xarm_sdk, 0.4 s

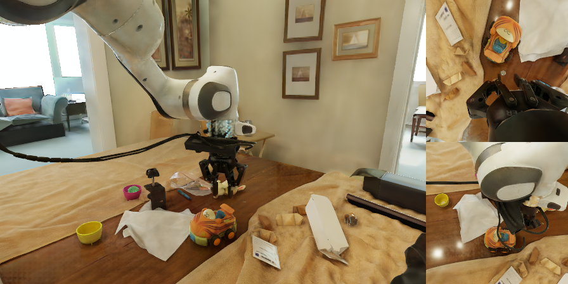R 681 60 72, -2 -3 -100, -39 92 -2, 42. Camera 203 -447 417, 63 73 -27, 75 -66 -1
arm.set_servo_cartesian([680.7, 60.3, 71.6, -178.8, -1.5, -157.1])
arm.set_gripper_position(407)

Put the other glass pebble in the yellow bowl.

arm.set_servo_cartesian([690.8, 60.2, 49.9, -179.9, -0.3, -154.7])
arm.set_gripper_position(408)
